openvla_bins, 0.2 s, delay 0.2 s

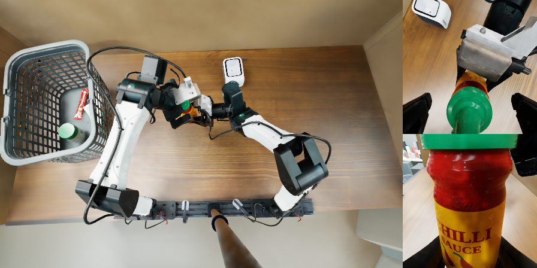R -48 -79 788, -96 4 28, 2 -97 23, 52. L -59 -95 711, 47 2 88, 39 89 -23, 97. Camera 905, -2 -29 -96

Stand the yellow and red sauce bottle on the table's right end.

149 129 129 125 129 131 29 119 128 112 129 127 126 245
